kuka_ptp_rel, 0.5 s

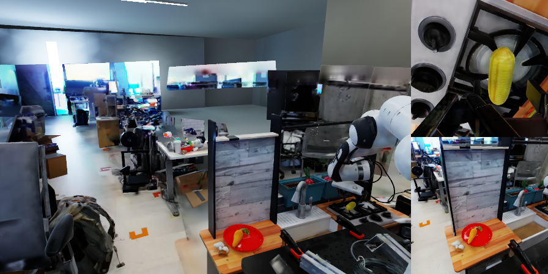R joints -29 77 -12 -65 2 156 35, 605 -486 44, 11 -28 -95, 93 38 0, 58. Camera -240 619 691, 92 -30 -24, -31 -95 0

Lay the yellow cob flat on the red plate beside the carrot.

PTP_REL {A1 -0.47, A2 2.93, A3 0.05, A4 3.65, A5 -0.07, A6 -0.66, A7 0.22}
GRIP(58.9)
